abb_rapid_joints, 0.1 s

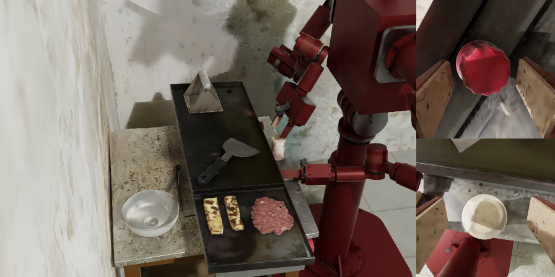R joints 128 -102 -143 -110 6 123 49, 245 -53 120, 43 7 -90, 18 -98 1, 59. L joints 107 93 -26 -78 -69 -52 126, 258 81 34, 96 -25 -12, -25 -57 -78, 45. Camera 685 1262 1143, -12 -78 -61, -99 15 0
T_ROB_R: MoveAbsJ [128.3,-102.1,-143.5,-109.5,6.4,123.3,48.5], vmax, fine, tool0;
T_ROB_R: g_MoveTo 59.0;
T_ROB_L: MoveAbsJ [107.3,93.0,-26.4,-77.9,-68.5,-52.4,126.3], vmax, fine, tool0;
T_ROB_L: g_MoveTo 45.1;

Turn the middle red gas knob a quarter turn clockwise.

T_ROB_R: g_MoveTo 57.8;
T_ROB_L: MoveAbsJ [107.9,92.5,-26.0,-78.4,-68.1,-52.6,125.7], vmax, fine, tool0;
T_ROB_L: g_MoveTo 49.6;
